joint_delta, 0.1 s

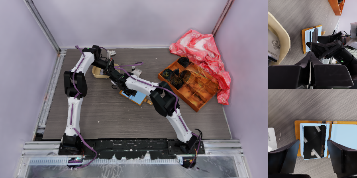R joints 48 131 104 -51 33 78, 370 10 28, 53 -23 -82, -52 -85 -10, 74. L joints -9 148 132 -73 60 11, 439 93 82, -12 -86 -50, -29 -46 84, 1. Camera -158 -29 966, 49 1 -87, -1 -100 -2

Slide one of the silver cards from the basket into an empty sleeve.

R498494500498494498494 L500500500500500500499
